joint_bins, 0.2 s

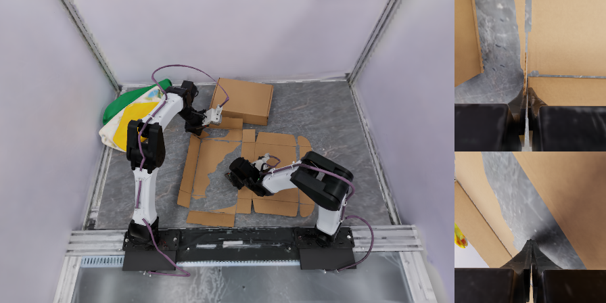R joints 55 106 42 14 17 105, 257 27 14, 60 34 -73, -60 -41 -69, 0. L joints -15 132 111 -65 25 78, 435 149 55, -4 -43 -90, -100 7 1, 1. Camera -163 -2 982, 48 3 -88, -1 -100 -4

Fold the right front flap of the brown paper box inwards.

128 128 128 128 128 128 0 115 139 147 115 101 116 0
